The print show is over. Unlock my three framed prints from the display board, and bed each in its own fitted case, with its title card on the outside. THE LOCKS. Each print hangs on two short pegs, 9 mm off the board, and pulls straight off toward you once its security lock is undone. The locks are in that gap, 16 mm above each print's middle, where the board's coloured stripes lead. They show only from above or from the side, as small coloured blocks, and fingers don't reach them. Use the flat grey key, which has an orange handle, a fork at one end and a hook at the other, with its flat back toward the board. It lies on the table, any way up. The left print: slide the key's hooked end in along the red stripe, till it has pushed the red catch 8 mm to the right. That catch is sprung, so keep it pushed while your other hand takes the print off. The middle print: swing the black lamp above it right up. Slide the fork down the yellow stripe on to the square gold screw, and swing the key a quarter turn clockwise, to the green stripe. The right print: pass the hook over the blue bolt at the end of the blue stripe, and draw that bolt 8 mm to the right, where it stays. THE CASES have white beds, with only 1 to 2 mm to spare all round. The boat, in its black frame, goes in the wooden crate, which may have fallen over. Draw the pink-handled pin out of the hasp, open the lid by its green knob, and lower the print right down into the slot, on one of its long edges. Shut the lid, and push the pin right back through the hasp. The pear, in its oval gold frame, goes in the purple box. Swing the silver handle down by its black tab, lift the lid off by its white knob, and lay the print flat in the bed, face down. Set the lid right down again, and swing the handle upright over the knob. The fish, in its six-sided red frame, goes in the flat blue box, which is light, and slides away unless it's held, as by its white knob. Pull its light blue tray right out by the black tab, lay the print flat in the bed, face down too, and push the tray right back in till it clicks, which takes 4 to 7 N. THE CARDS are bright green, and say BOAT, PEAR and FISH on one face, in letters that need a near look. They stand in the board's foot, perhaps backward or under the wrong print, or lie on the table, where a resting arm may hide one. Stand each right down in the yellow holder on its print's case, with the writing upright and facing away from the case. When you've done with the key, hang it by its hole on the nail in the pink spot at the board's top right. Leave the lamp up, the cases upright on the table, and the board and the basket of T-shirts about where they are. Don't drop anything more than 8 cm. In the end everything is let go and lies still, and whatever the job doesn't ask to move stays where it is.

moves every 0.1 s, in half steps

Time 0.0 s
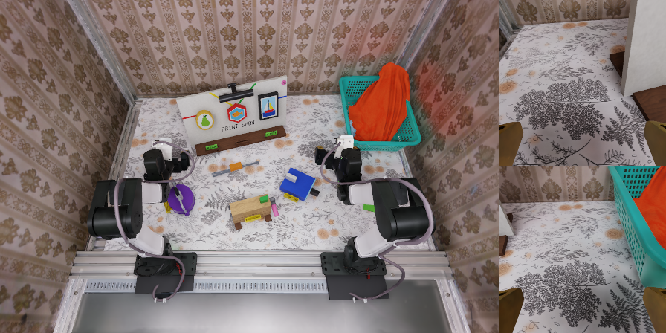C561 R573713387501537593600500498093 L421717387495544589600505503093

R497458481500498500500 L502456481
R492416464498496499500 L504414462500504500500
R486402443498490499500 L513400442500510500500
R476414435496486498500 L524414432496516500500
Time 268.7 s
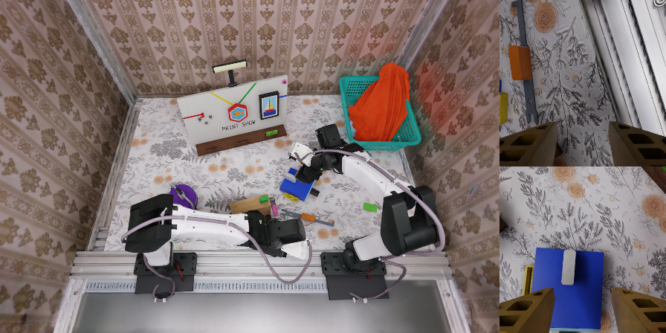C561 R539712361457586528541492591044 L525718303540590519471532410038

R532532383471492461500 L508474506504496486500
R538534379468492458500 L507480503502496490500
R536532389471494463500 L504492500
R541532383470494460500
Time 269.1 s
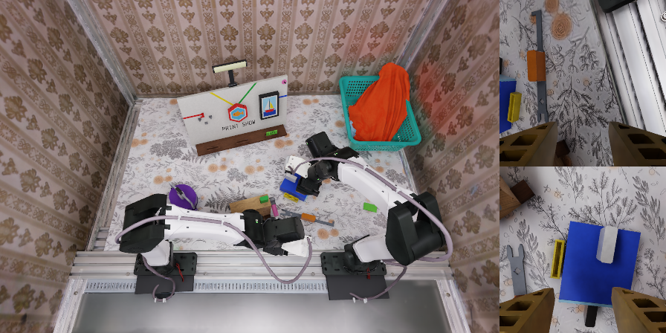C561 R540714350469593519534492594044 L526715304544587521475535410038

R547532379469496456500 L499504497
R542528390471498461500 L499504497
R545526393473500462500 L500502496
R550524402474502464500
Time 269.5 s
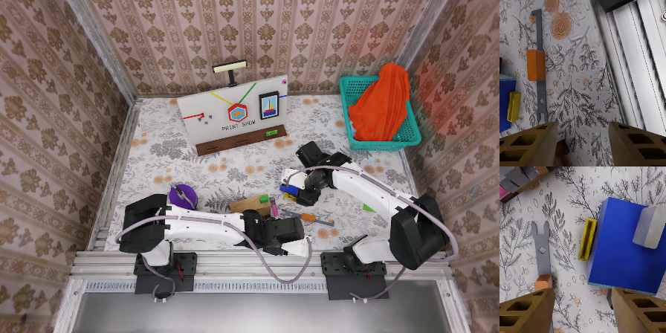C561 R540716340482598512528494596044 L526715304544587521475534409038

R547522403474502464500
R546518411477502468500
R547516424480504471500
R545520437482506477500
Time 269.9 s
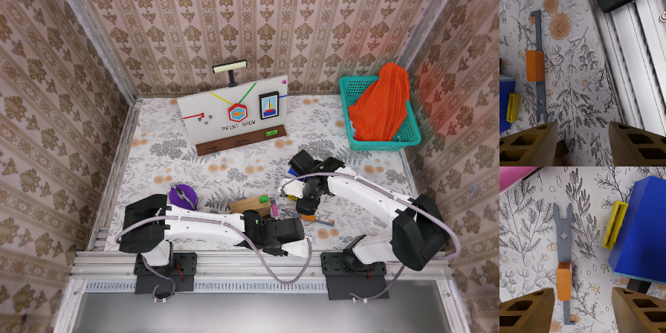C561 R541718333491599507525496597044 L526715304544587521475534410038

R544524450484506482500
R540528454485506485500
R536528459487504485500
R531528464490504489500
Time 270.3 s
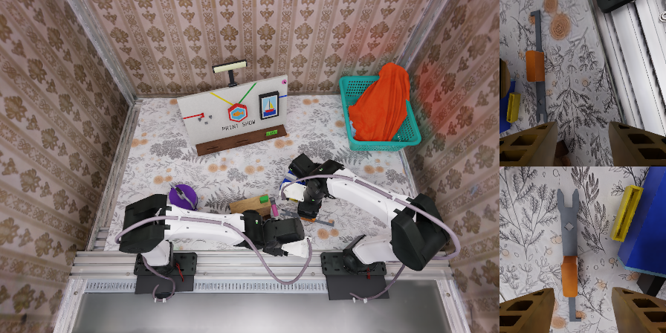C561 R543720330494600504526497596044 L526715304544587521475534410038

R529530469491504490500
R526526470491504490500
R523518473491504490500
R522514475491504490500
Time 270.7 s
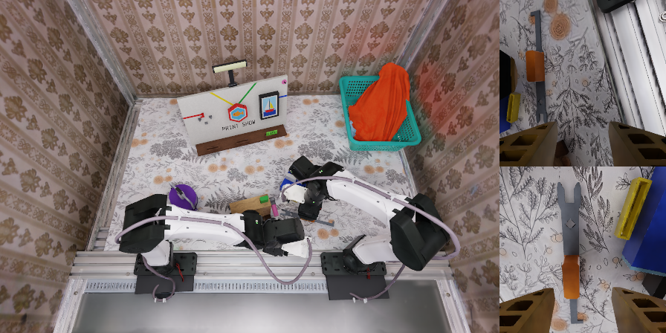C561 R544722330494600504527497596044 L526715304544587521475534410038

R523514473491504490500
R524514471491502491500
R524514471491502491500
R522512475491502491500
